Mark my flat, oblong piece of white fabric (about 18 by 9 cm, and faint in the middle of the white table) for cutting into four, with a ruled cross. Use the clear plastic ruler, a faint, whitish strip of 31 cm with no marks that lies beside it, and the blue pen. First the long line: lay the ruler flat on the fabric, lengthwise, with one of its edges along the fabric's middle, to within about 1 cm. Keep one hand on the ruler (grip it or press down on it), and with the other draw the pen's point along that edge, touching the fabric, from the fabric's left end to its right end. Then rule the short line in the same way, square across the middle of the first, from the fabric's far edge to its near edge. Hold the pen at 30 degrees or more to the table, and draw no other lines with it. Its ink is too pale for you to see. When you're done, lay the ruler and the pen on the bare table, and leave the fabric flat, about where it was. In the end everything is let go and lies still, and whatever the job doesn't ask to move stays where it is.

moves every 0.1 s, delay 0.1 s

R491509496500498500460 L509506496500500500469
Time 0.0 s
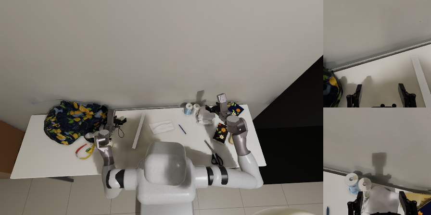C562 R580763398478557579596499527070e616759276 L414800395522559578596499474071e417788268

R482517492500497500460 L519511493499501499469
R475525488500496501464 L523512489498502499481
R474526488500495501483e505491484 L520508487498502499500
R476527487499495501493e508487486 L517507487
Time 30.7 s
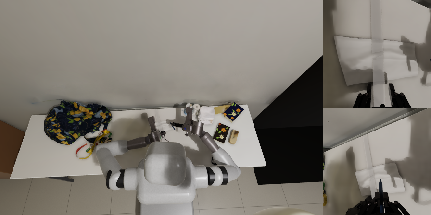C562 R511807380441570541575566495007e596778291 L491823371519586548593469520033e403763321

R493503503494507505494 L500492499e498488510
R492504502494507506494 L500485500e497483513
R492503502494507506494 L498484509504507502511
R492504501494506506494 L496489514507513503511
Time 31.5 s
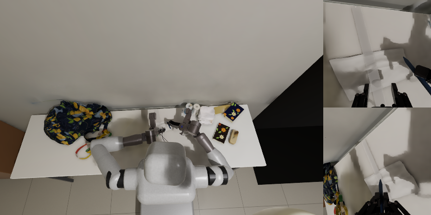C562 R504809383438566542560575470007e587783290 L490817378528581552596473491043e397753324

R492504502494507506494 L491500516507514505500
R492505501494506506494 L492501516507514505500
R493505501494506505494 L492501517507514504500
R493504502494507505494 L492502517507514504500
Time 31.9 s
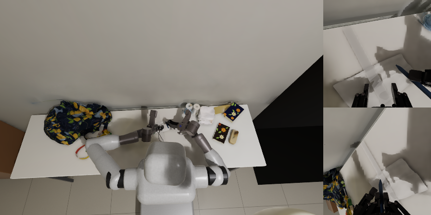C562 R501810384436564542550576459007e583785289 L488817385535577554593481467043e392747324

R492504502494507505494 L491503517507514505500
R492505501494506505494 L492503516507515505500
R492505501494506506494 L492503517507515504500
R492506502494507506494 L491504517507514504500e495496497
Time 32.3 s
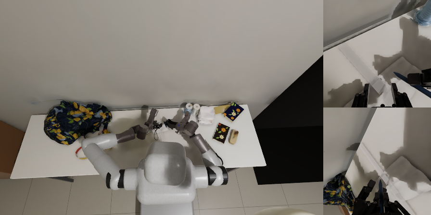C562 R498811385435562543540576449007e578787289 L486818391543573553583490445043e390744323

R492506502494507505494 L491506517507513505500e497498497
R492505501494507505494 L492509515506513504500
R495503500496504503494 L494507508503507503500
R496504500496503503494 L494508502
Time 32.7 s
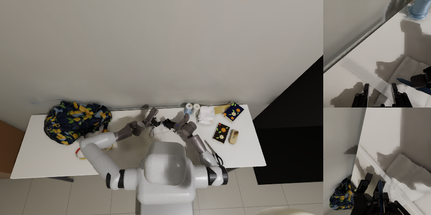C562 R495813386435561545530575441007e574788288 L483820397548571551573499432043e389742322

R497505501496504503494 L497509497
R496505501497504503494 L497511495
R497504500498503502494 L498510495
R498505500497502502494 L498509496
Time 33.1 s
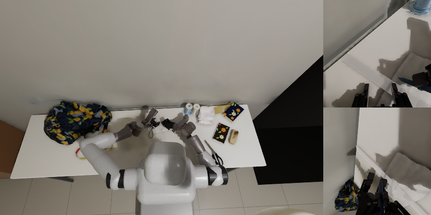C562 R493814387434560545524574437007e572789287 L482823396548571552573500432043e388743322

R498505500497502502494 L498509496
R498506501498503502494 L497511494
R497506501498503502494 L496513493
R498506499498502501494 L495514492
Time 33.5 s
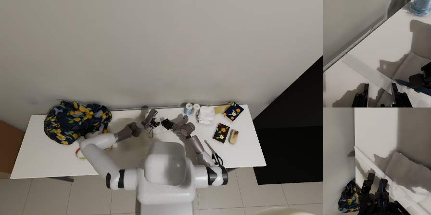C562 R492816387434559546520573434007e570789287 L483823397549569553573500432043e388743322

R500503499 L495514492
R501502499 L495514492
L495513492
L495513492
L495513492
L495513492
L495513492
L495513492
R501503500 L495513492
